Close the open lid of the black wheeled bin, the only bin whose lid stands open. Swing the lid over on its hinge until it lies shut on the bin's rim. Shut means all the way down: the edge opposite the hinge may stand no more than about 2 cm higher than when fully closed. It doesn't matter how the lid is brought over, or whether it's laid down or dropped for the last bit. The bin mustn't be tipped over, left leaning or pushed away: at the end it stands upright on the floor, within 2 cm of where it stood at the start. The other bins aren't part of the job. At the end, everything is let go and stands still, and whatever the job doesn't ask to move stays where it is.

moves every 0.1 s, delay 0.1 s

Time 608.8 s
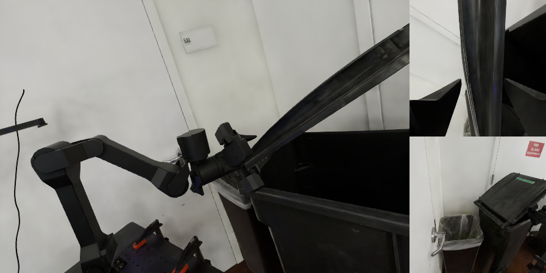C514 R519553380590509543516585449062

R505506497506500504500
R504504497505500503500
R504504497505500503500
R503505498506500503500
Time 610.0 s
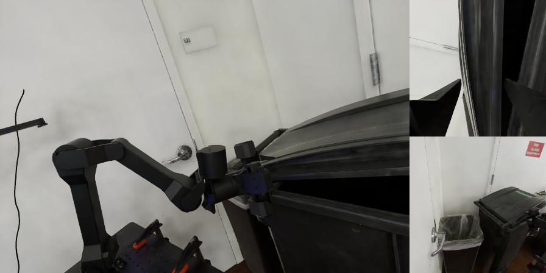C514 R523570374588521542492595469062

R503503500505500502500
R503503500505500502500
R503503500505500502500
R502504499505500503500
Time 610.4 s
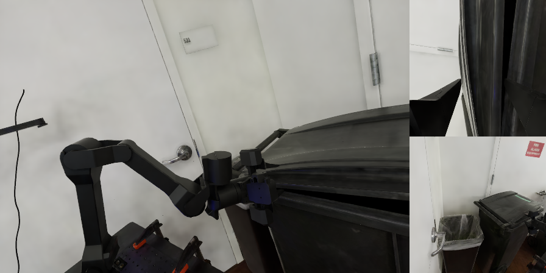C514 R524576374587525542485596475063

R502503500505500502500
R502501499505501502500
R501500499504500501500
R500499500
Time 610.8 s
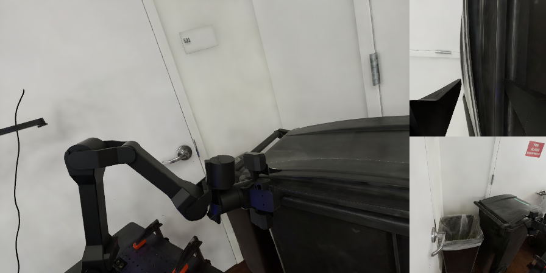C514 R524577373587525542481596481062

R499498500
R498497499
R498497498
R498498498
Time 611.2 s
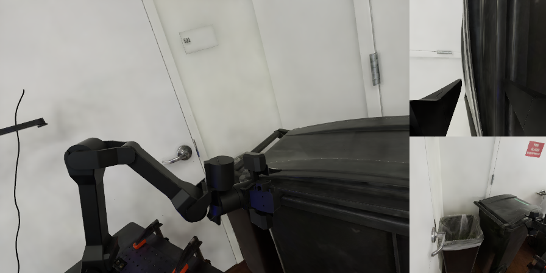C514 R524577373587524543482597482061

R498499498
R497499498
R497499498
R497500498
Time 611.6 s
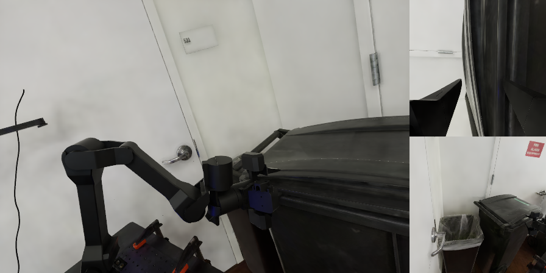C514 R523576372587523543483597483061

R495497495501501501500
R492497492500502501500
R489490488500503500500
R486484486500503500500
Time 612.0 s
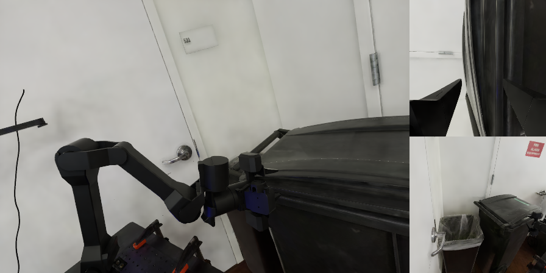C514 R520574370588524542482597483061

R484473484500504500500
R483466483500504500500
R485460485500503500500
R488458488500503500500
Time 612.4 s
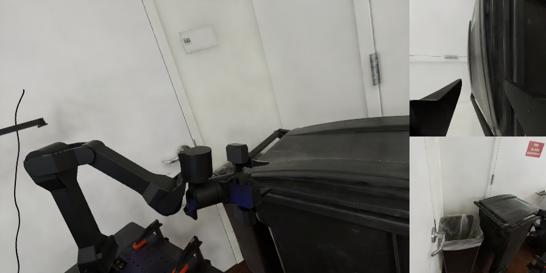C514 R514562363590524537481597484061

R494473495
R498490499
hold
hold
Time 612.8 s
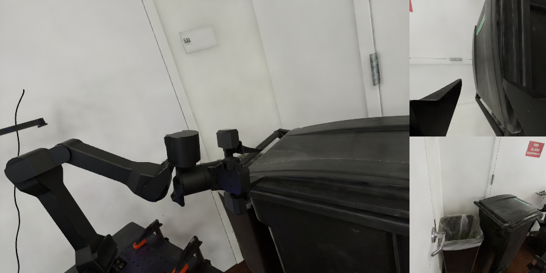C514 R513555362590524536481597484061

hold
hold
hold
hold
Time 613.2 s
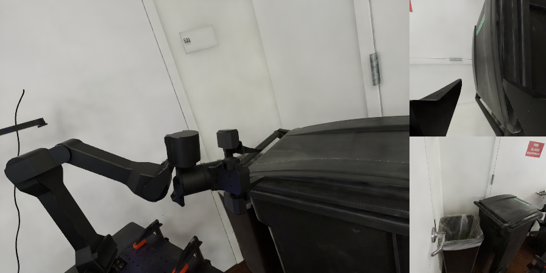C514 R513555362590524536481597484061

hold
hold
hold
hold
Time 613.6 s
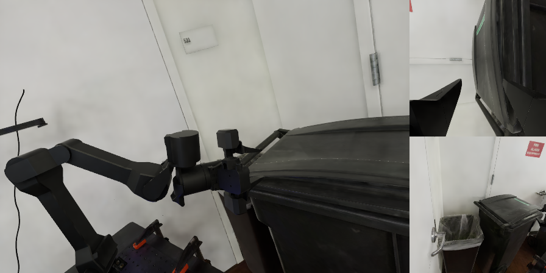C514 R513555362590523536481597484061

hold
hold
hold
hold
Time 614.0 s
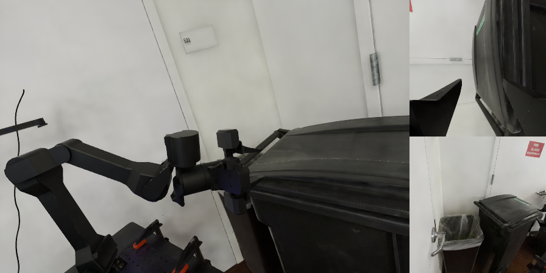C514 R513555362590523536481597484061

done
